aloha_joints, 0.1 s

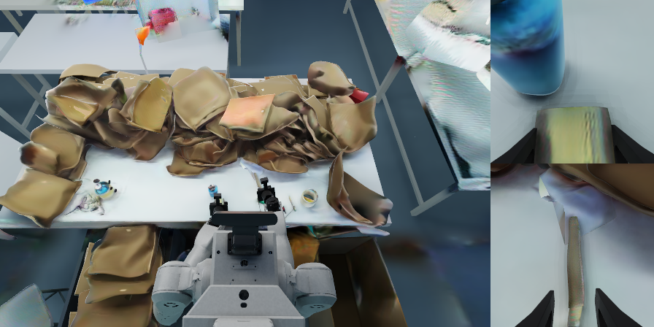R joints 8 1 8 103 9 -42 10, 571 -97 89, 76 21 -61, 27 -96 0, 33. L joints -13 16 -21 -101 29 29 -31, 506 157 14, 77 4 -64, 6 -100 0, 57. Camera -84 -6 1497, 50 1 -86, 1 -100 0
[-0.219, 0.280, -0.367, -1.771, 0.510, 0.510, -0.534, 0.63, 0.138, 0.023, 0.144, 1.791, 0.153, -0.740, 0.178, 0.37]

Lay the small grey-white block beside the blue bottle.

[-0.221, 0.281, -0.367, -1.774, 0.511, 0.509, -0.535, 0.89, 0.120, 0.019, 0.146, 1.756, 0.153, -0.739, 0.182, 0.58]
